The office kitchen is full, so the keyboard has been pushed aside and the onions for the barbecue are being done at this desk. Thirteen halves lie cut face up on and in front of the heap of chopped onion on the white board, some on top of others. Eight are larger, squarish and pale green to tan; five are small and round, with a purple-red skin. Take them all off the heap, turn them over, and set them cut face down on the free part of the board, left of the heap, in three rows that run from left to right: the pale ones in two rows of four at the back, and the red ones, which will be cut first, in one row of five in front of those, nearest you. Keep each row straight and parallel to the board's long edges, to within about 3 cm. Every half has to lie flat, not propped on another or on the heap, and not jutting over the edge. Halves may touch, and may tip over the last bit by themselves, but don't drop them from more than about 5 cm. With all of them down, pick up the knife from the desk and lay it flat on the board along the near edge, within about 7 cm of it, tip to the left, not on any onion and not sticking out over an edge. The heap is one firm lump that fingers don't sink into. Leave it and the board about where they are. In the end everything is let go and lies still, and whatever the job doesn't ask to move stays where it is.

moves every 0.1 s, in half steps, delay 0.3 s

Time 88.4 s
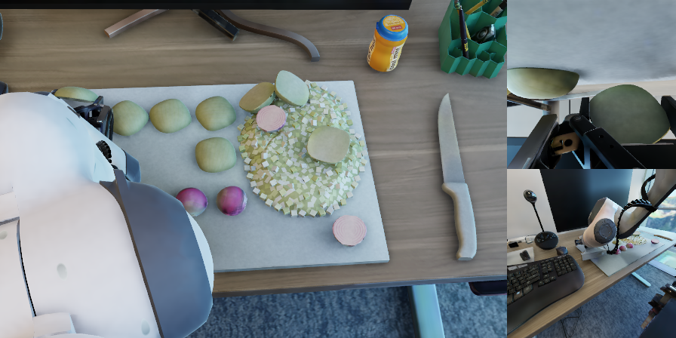C557 R438707413511547588401500513070e472599285

R501500502500500500519
R501500502500500500519
R501500502500500500519
R500500500500500500512
R504480496497500495500
R511458490496498491500
R543442488483492466500
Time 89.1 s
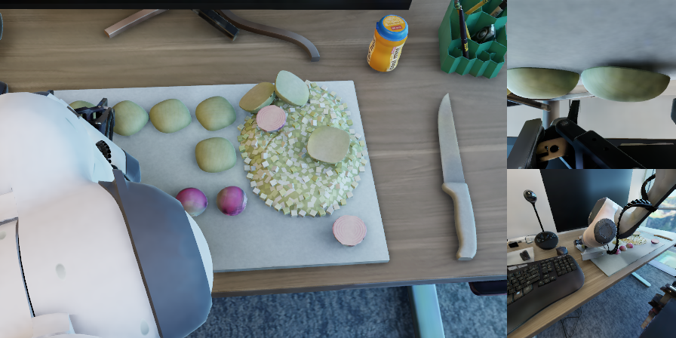C557 R438707413511547588401500513088e472598284

R577434484472486443500
R601444483462480427500
R611456485455476422500
R611472485450472422500
R607486487447470424500
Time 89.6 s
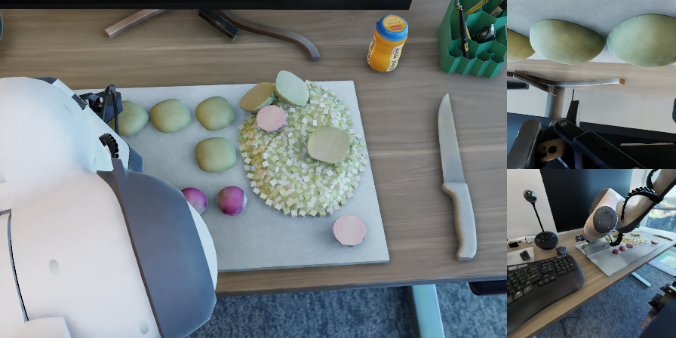C557 R447698413519550585403523508088e473592283

R606492490442466428500
R604496493441464431500
R606494497438460433500
R605494500436460434500
R607494500432458435500
